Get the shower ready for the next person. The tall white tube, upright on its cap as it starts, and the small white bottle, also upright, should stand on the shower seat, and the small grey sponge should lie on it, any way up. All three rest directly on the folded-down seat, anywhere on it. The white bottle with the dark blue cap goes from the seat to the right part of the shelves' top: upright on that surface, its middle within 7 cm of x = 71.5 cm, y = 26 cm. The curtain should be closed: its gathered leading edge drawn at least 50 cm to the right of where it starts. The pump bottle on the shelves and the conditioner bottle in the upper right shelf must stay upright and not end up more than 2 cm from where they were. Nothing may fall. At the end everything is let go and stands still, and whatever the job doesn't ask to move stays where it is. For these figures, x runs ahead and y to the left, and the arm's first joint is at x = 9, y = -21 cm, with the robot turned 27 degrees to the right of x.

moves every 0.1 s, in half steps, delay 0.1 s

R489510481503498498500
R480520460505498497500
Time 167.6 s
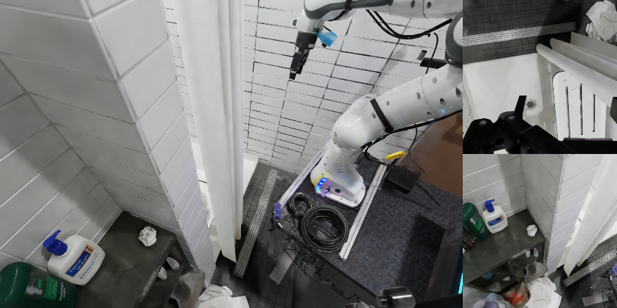C550 R566634461488597481451477416085e633552370

R461540422510494493500
R447554391516494492500
R439564358520492491500
R438570339522490490500
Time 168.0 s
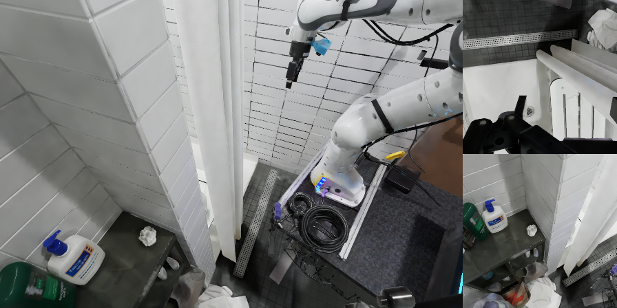C550 R560640451494598482454482413085e634553367

R444572325522490490500
R450570321519490489500
R461568318517490489500
R466566320514490488500
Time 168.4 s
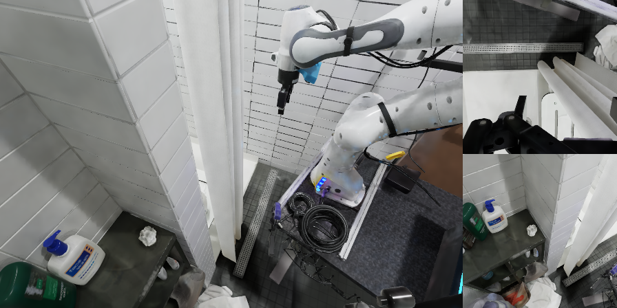C550 R551651425505599490460493408085e642559361

R475562321510488486500
R481560319506488484500
R487556318504488481500
R493554316499486477500
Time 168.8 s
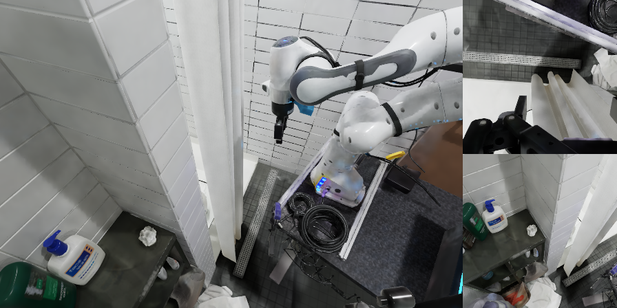C550 R547660397514599495468500405085e647561363

R496552314496486473500
R497550311492486471500
R484542305492490471500
R472538299494492473500
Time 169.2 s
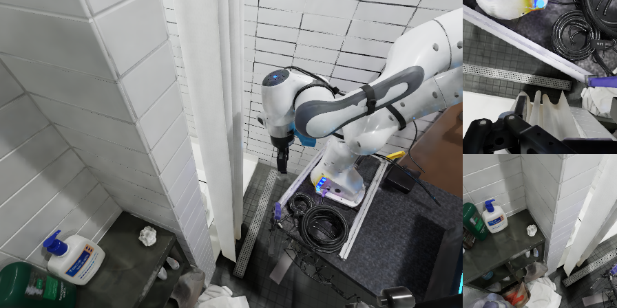C550 R548667370526597497477503403085e642557370

R449532298494496477500
R432526297495500482500
R403516305496510491500
R383508311498516497500
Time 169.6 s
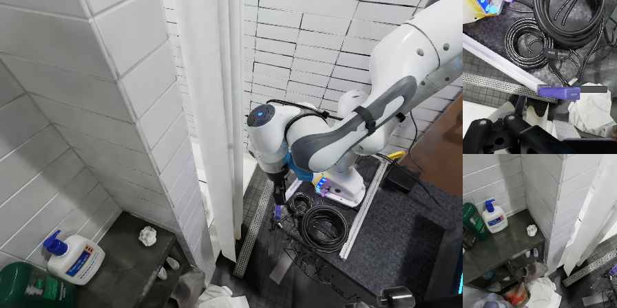C550 R543671344533595498481505402085e622548373

R359496332502524506500
R339486356507528514500
R321476380510534522500
R311468397512536528500
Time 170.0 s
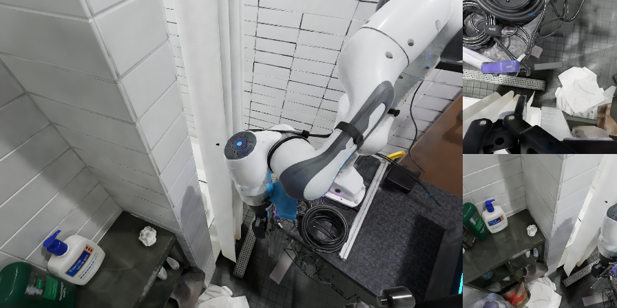C550 R524671320526597498472506404085e598546374

R305464410513540533500
R304462416513542537500
R305466420517542542500
R307472423522542546500
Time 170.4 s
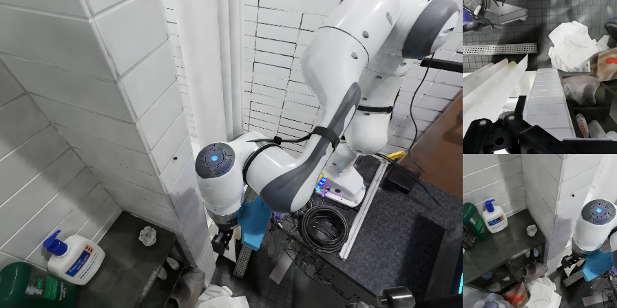C550 R497665309507600503454506411085e578550375

R315486435531540552500
R321498448538540556500
R341510466545536559500
R356518477548534559500
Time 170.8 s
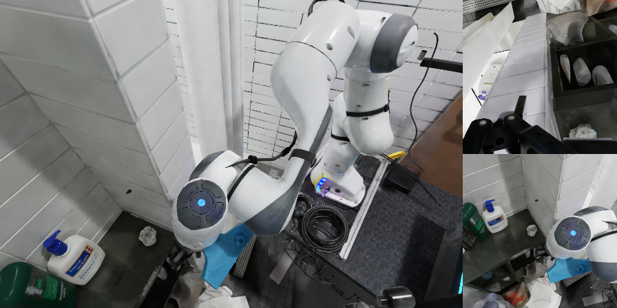C550 R471662301480596520438503422085e563558370

R380524490549528558500
R397524498548524557500
R421520501542520547500
R437512504533516538500
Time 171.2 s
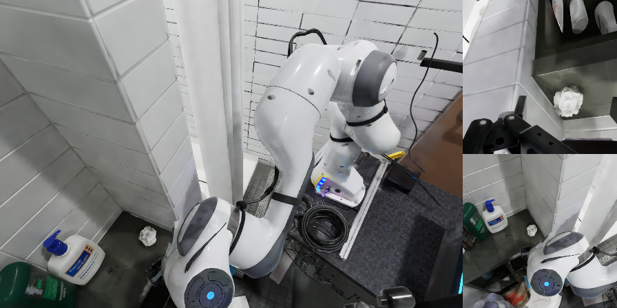C550 R455667300459579545428502430085e553569357

R456500503520512525500
R471490503510508515500
R481484504506506508500
R486480505505504507500
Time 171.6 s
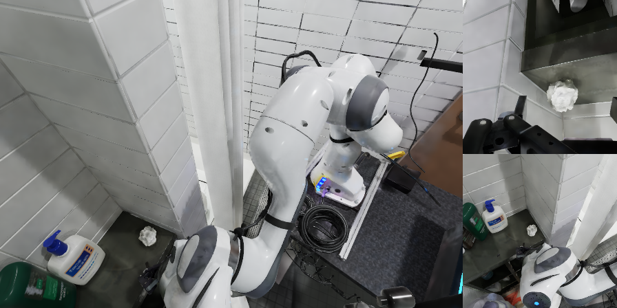C550 R450670300453569555425501434085e551576350

R491482504503504505500
R492486503503502505500
R494492502
R496496501
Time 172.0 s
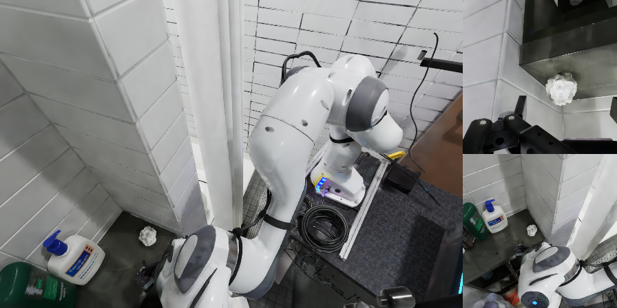C550 R449668301452568556424500435085e551576350

hold
hold
hold
hold
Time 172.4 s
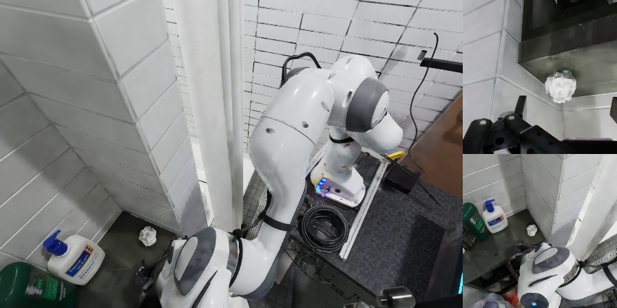C550 R448667301452567556424500435085e550577349

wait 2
R477494501504506502500
R452490501507510503500
R431504516508520504500
R420524528507528503500
R430548543504530499500
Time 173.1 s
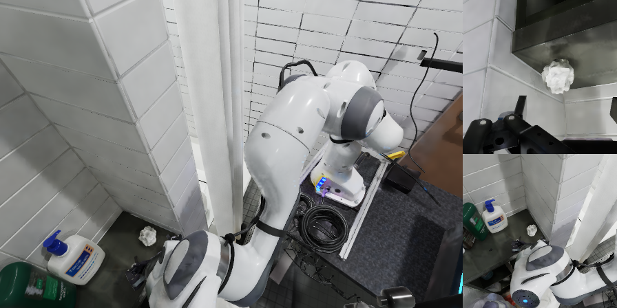C550 R443665303454564561420499440085e548582347

R442564549502530496500
R458566548499526496500
R470562545497522495500
R480550535494516495500
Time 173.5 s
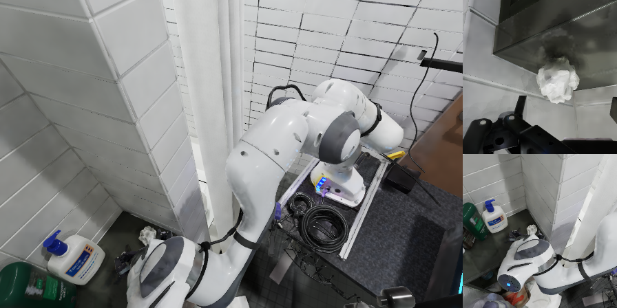C550 R434673312461560570412499452085e542594343

R485542532494510495500
R494528519493508493500
R500518510491506494500
R501512502491504494500
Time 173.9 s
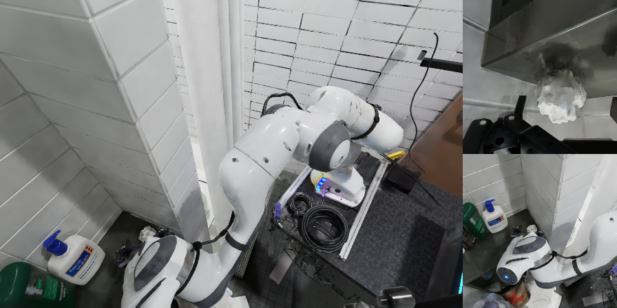C550 R431678316464560572410500455085e540599343

R504510499492502496500
R504510499492502496500
R504512499494502495500
R504510499494502495500
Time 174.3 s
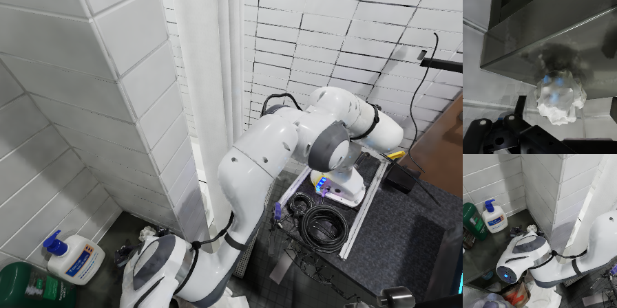C550 R431678316465561571410500456085e540599343

R500506500495500496500
hold
hold
hold
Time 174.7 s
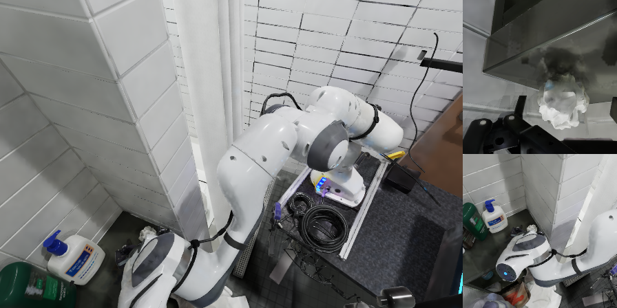C550 R431679317467562571409500458085e540599344

hold
hold
hold
hold
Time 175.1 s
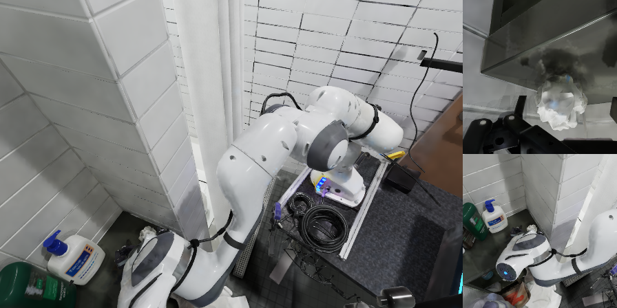C550 R431679316466563570410500457085e539599344

hold
hold
hold
R501498502500500500460
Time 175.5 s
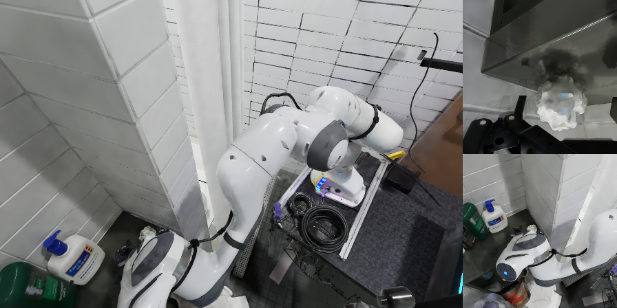C550 R431680316467563570410500457085e539599344

R501498502500500500460
R501498502500500500460
R501496502500500500460
R503496501500500500460
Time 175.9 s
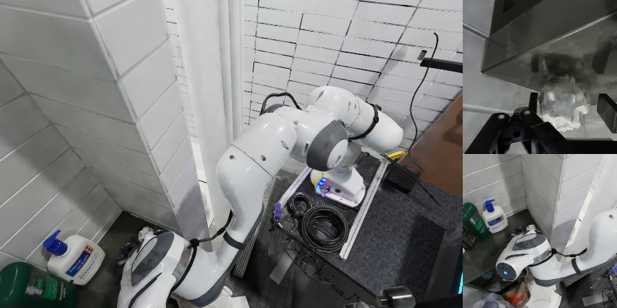C550 R431680316467563570410500457059e539599344

R503496501500500500460
R510478486500500500460
R520460472499500498460
R558442446484496491460
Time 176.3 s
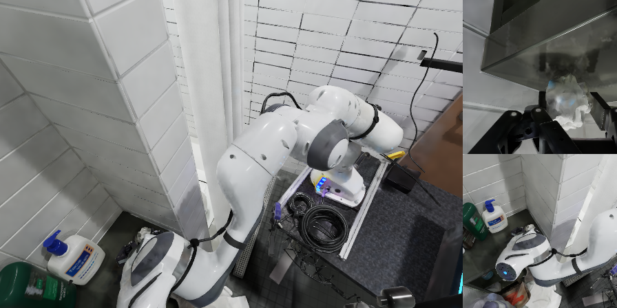C550 R431679315466564569410500456046e540598344

R595428426470492481490
R641426416453486469490
R668430417440480461490
R690440462437476461490
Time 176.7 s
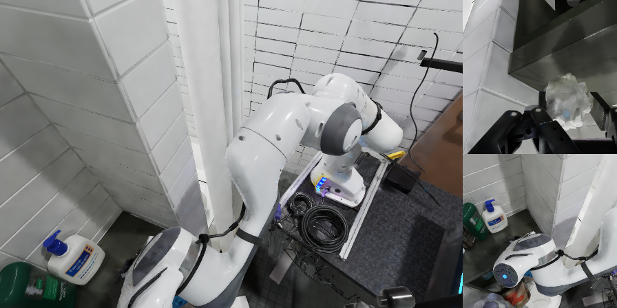C550 R443671301471579554412501452046e544587348

R703450510440476461490
R695474590457478469490
R698508655475480474490
R700552708491484477490
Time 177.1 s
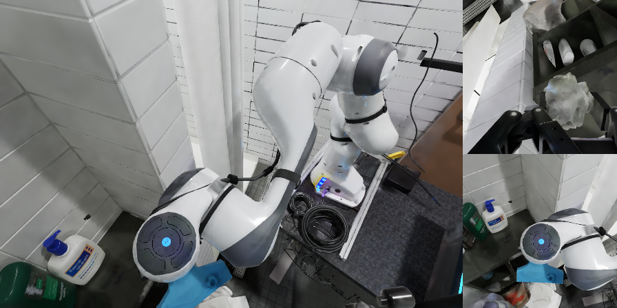C550 R463654293480596518419494442046e558563364

R707584732501486477490
R706596742506488477490
R698584738505490479490
R675554724501490487490
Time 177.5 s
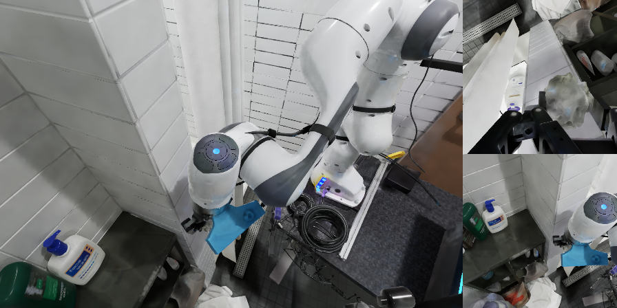C550 R486659319490599512424500435046e583548375

R644512704495490496490
R627488689490490500490
R622480678488488501490
R619480671487488499490
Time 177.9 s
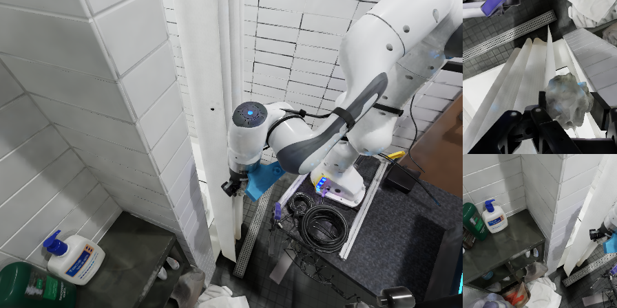C550 R508666351497599510427505432046e610546379

R622484664487486499490
R618486662488484496490
R612488664487482495490
R594494673488478493490
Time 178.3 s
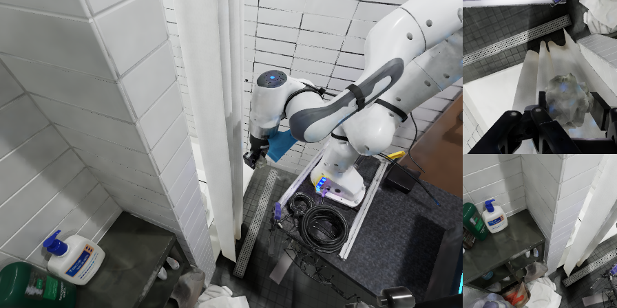C550 R525666378500600504431502428046e633551382

R579498686493476493490
R556506696494472492490
R538512702494468492490
R513520707496464491490
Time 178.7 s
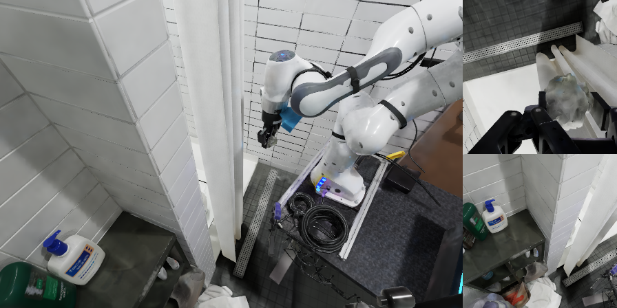C550 R536668404501600499440500420046e643555381

R490526713498460489490
R460536718499458488490
R443546725503456486490
R428556731504454485490
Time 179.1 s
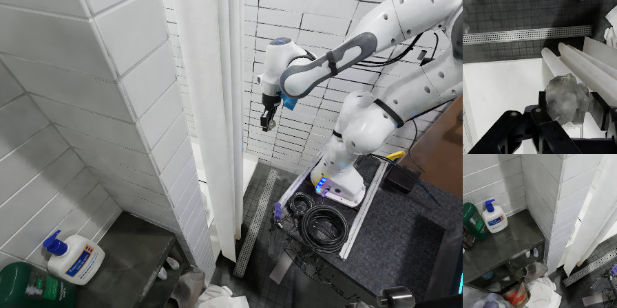C550 R537671430500600496456496410046e631550385

R418564735508450483490
R405574727506448484490
R393582716504448488490
R379602699504446495490
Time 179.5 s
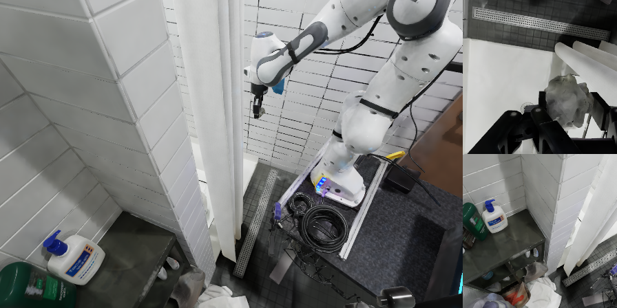C550 R528677459502600496479497402046e603546397

R370618683504446499490
R364642648503446508490
R357658617499446516490
R361664573495452521490
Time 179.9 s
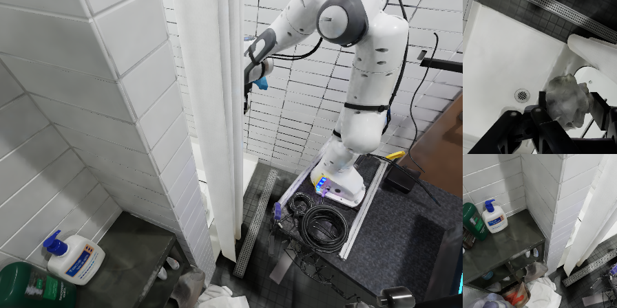C550 R512692480498600497504497400046e573554409

R366662541492458524490
R389632518492468524490
R406602508493476522490
R435560511497484514490
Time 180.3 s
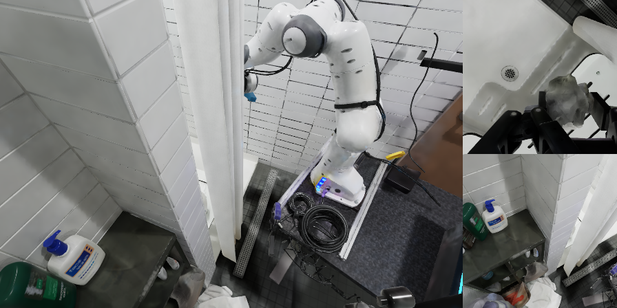C550 R497713483488599491524494403046e557568421

R454530514498490508490
R465512516501494504490
R471506515
R476506511
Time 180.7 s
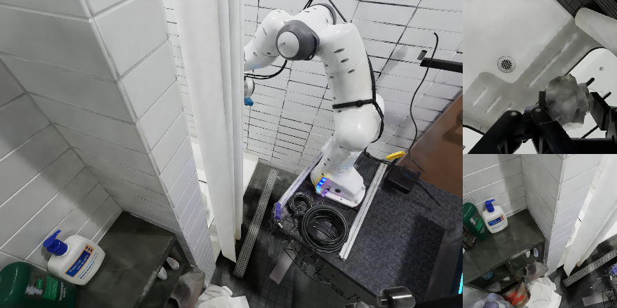C550 R493718483485598490528495404046e555573425

R480508509
R483510507
R489510505
R494508502
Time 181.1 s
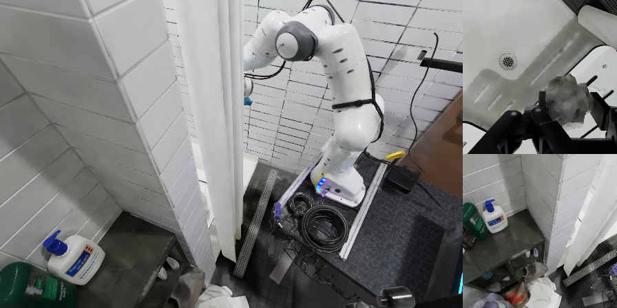C550 R491718484484598490529495405046e554574425

R498504501
hold
R501496497
R502494496
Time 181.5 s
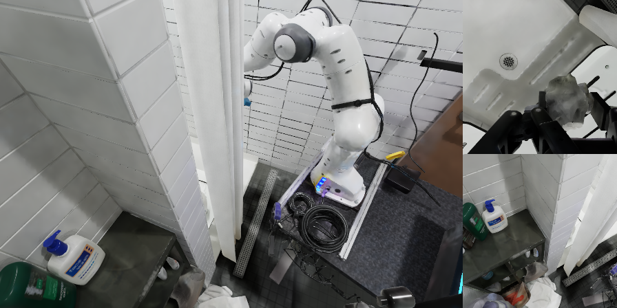C550 R490720485484598490530495405046e553575426

R501496494
R502496496
R502496496
R502496496
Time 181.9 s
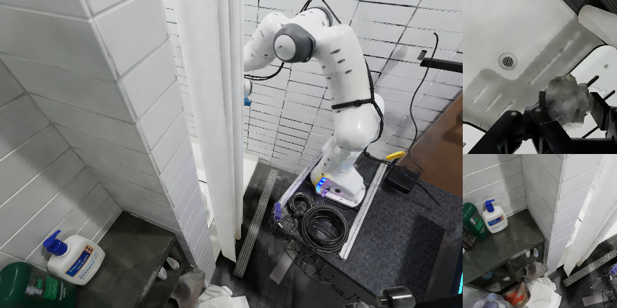C550 R490720485484598490530495405046e553575426

R502496499
R502494499
R489514488497498507490
R478532479496496512490
R454568461492490520490
R437604454492484527490
R418638447491480533490
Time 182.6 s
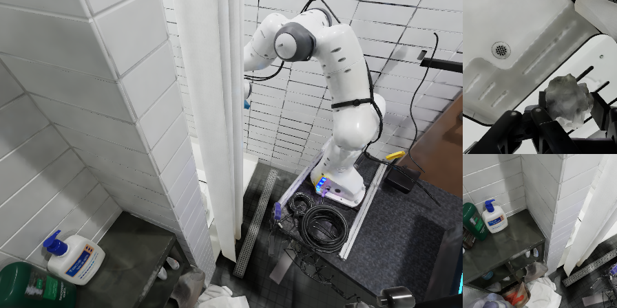C550 R486722479477596484533493406046e554577429

R407660445490478536490
R397670445490478538490
R392674445489480541490
R389674447489480541490
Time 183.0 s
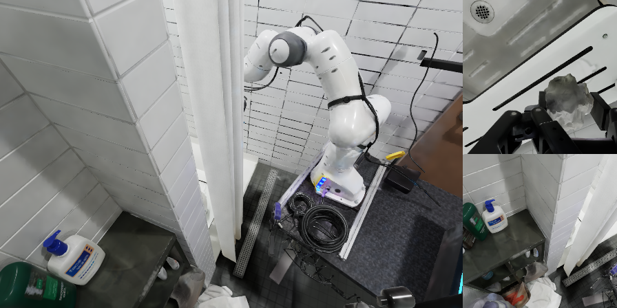C550 R473741467463589473547492412046e552593440

R389676447489482541490
R396672447490484536490
R404670444493488532490
R424654445495492521490
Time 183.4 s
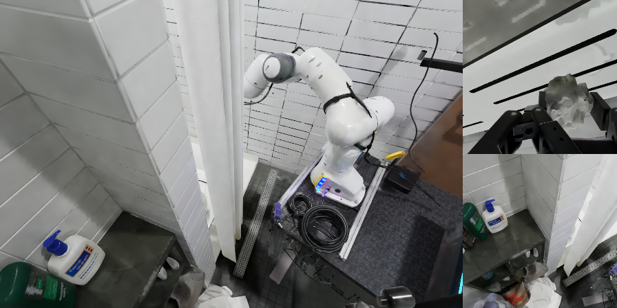C550 R459761457450578462557496418046e552618449

R442640447499496513490
R461626454502496506490
R470614455
R482602466504496499490
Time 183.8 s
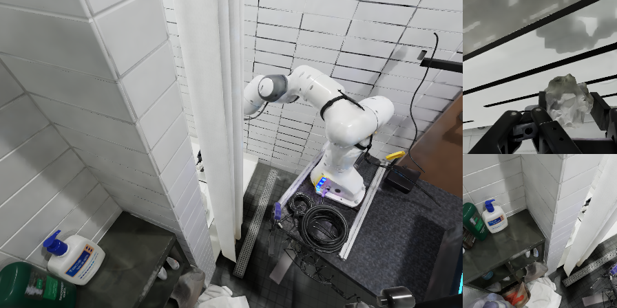C550 R450777450444572459558499419046e550638447

R491594477505496497490
R500574486505496497490e481564457
R505556489504496495490e485544467
R509542492504496495490
